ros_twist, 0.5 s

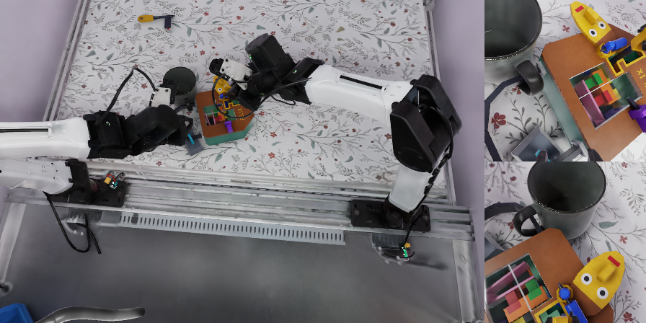R 269 39 116, 17 68 -71, 97 -23 2, 11. L 179 147 110, 60 -37 -71, -19 -93 32, 26. Camera -154 -21 854, 31 2 -95, 8 -100 1

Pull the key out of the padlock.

right_twist: {linear: {x: 0.003, y: -0.003, z: -0.002}, angular: {x: -0.01, y: -0.01, z: 0.51}}
right_gripper: {position: 0.000}
left_twist: {linear: {x: 0.000, y: 0.000, z: 0.000}, angular: {x: 0.00, y: 0.00, z: 0.00}}
left_gripper: {position: 0.027}
